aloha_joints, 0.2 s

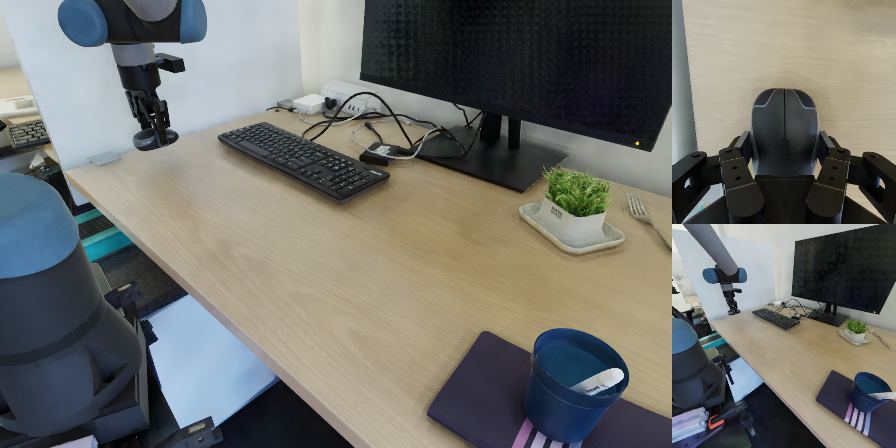R joints -116 -66 106 -129 -90 40, 129 574 60, -1 0 -100, 41 -91 0, 56. Camera 163 -413 407, 31 78 -54, 93 -38 -2
[-2.024, -1.161, 1.845, -2.256, -1.568, 0.690, 0.65]

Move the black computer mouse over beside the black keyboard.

[-2.024, -1.133, 1.858, -2.296, -1.566, 0.689, 0.18]
